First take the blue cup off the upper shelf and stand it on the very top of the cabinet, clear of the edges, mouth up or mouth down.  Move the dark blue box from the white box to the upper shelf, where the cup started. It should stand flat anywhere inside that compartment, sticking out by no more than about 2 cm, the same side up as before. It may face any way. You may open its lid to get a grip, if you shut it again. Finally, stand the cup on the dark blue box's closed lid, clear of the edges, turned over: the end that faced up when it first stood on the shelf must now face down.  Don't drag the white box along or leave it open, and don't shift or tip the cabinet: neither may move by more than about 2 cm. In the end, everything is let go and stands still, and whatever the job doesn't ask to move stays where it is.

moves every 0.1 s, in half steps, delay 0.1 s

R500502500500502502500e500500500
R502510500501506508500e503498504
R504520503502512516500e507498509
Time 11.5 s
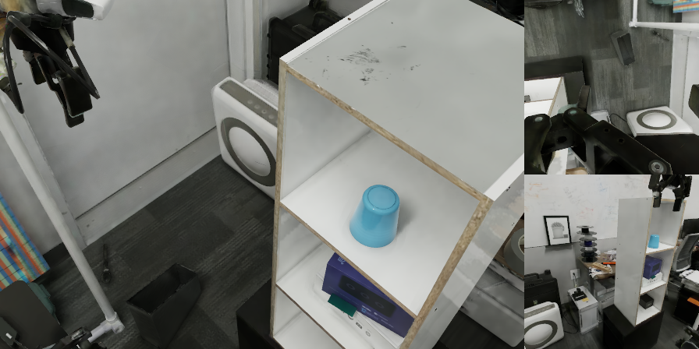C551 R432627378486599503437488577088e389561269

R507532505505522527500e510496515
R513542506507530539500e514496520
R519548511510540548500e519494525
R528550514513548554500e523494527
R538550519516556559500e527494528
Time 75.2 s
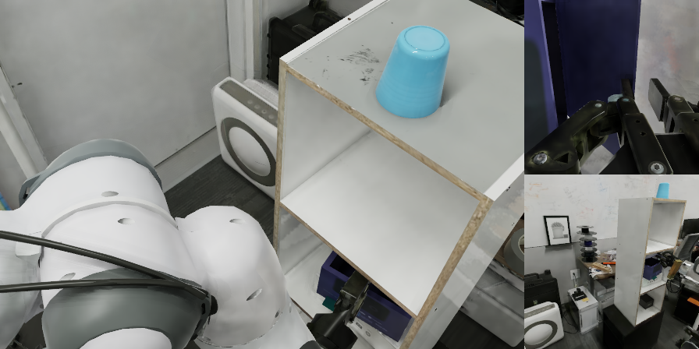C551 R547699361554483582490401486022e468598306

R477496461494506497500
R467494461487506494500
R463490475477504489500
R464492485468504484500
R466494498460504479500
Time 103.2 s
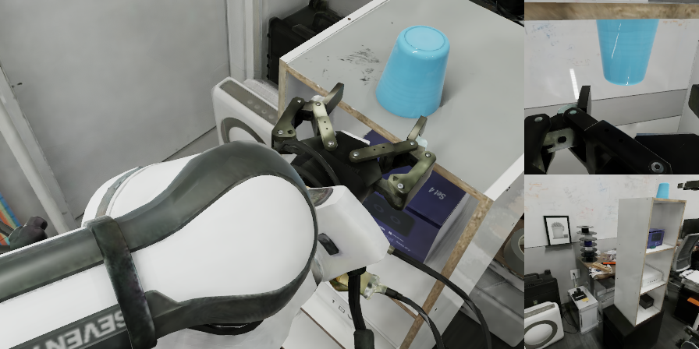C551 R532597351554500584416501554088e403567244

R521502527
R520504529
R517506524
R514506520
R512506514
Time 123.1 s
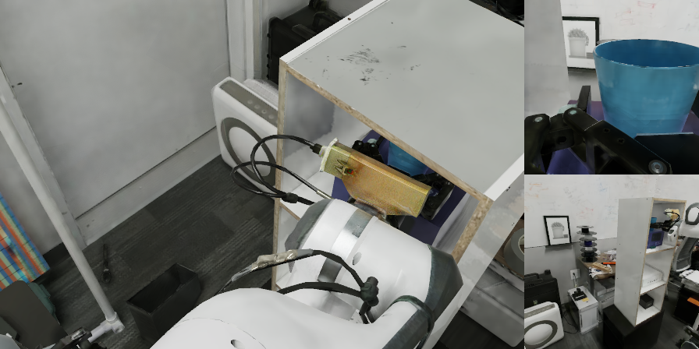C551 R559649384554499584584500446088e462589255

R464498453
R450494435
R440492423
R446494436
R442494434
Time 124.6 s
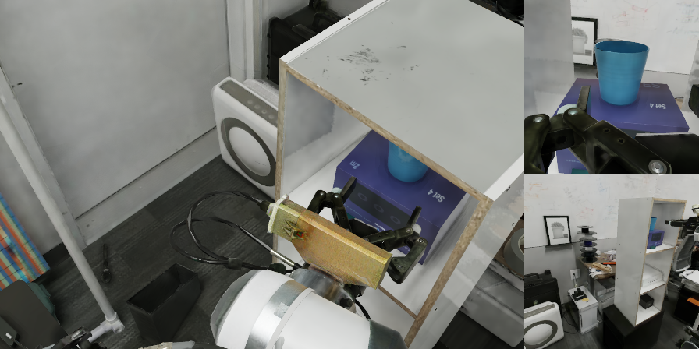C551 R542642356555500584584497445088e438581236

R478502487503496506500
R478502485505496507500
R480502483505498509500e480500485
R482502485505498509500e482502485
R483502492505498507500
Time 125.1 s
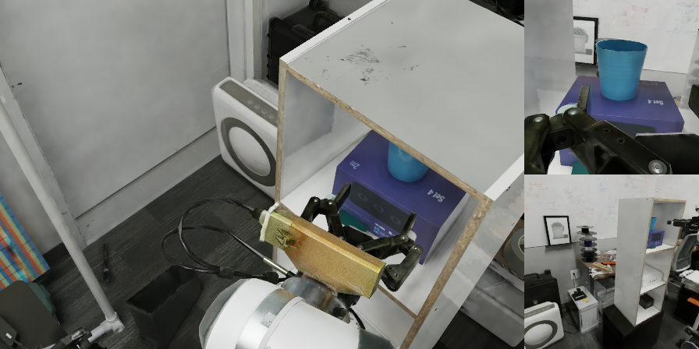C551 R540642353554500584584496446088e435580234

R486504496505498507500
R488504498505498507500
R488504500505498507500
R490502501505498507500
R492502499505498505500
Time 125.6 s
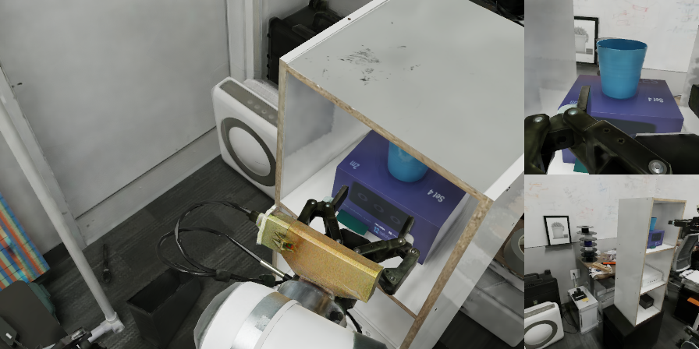C551 R539642353554500584584497446088e433580233

R494500499
hold
hold
R500496500
hold
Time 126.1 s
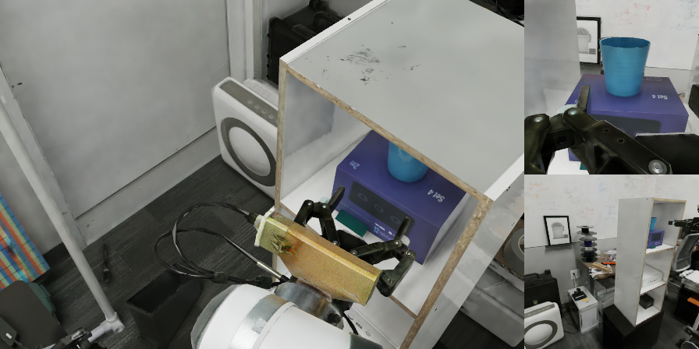C551 R538642352554500584584500446088e433580233

hold
hold
hold
hold
hold
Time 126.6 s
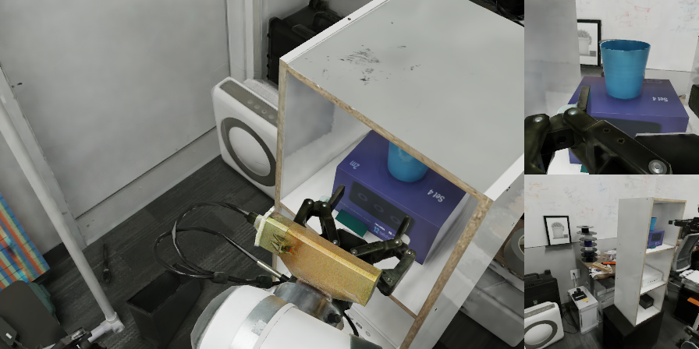C551 R538642353553499585585500447088e433581232

hold
hold
hold
hold
hold
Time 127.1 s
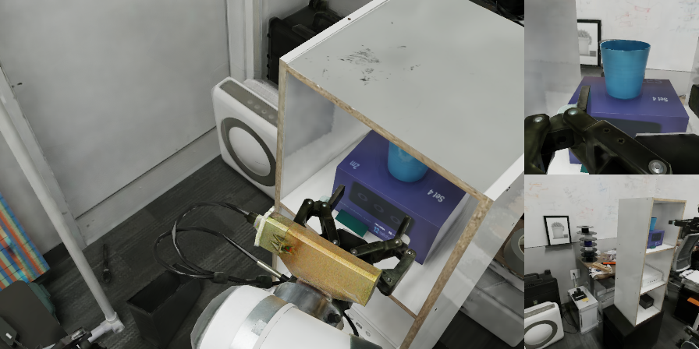C551 R538642353553499585585500447088e433581232

hold
hold
hold
hold
hold
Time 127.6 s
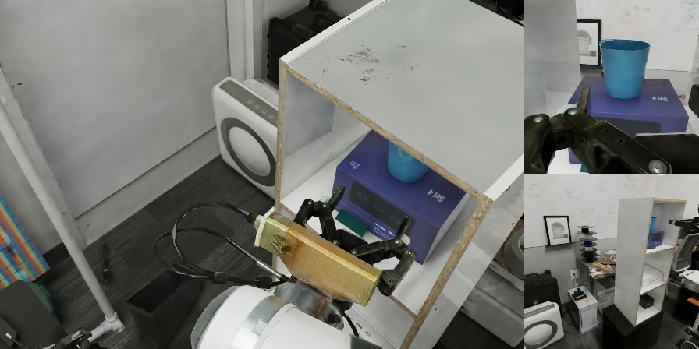C551 R538642352553499585585500447088e433581232

done
